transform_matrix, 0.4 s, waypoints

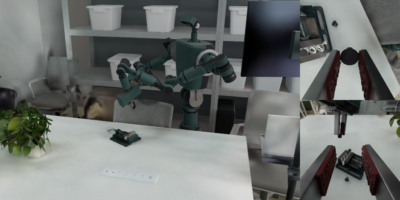R 404 -39 275, 49 83 -28, 86 -51 1, 25. L 465 130 215, -33 -30 -90, -85 -31 42, 18. Camera 939 1742 870, -32 -88 -34, -94 34 0
right matrix: 0.138 0.863 0.487 0.404 0.246 -0.506 0.827 -0.039 0.959 0.006 -0.282 0.275; gripper: 0.025
left matrix: 0.405 -0.853 -0.330 0.465 -0.902 -0.313 -0.297 0.130 0.151 0.418 -0.896 0.215; gripper: 0.018

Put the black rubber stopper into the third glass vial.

right matrix: 0.149 0.855 0.497 0.396 0.253 -0.519 0.817 -0.062 0.956 0.004 -0.294 0.282; gripper: 0.026
left matrix: -0.127 -0.955 -0.269 0.477 -0.976 0.168 -0.135 0.142 0.174 0.245 -0.954 0.187; gripper: 0.011
